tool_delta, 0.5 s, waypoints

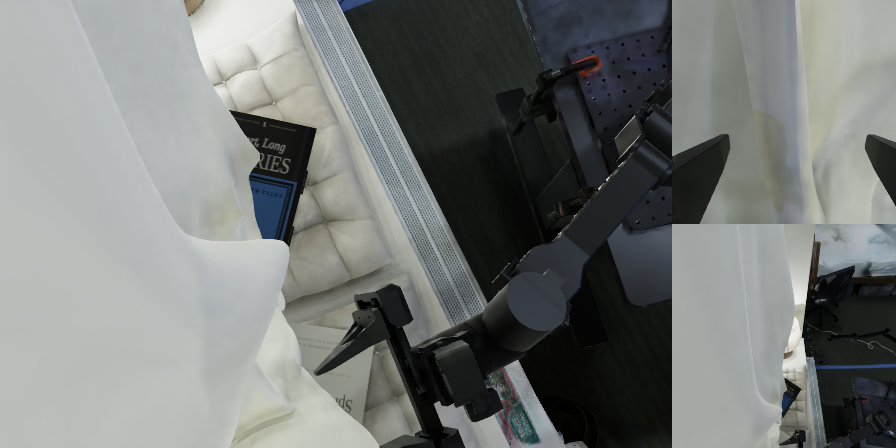R 8 768 21, -86 -28 -43, -37 -23 90, 85. Camera 1208, 0 97 25, 100 0 0

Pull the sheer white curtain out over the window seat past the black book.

R569504457500502500501
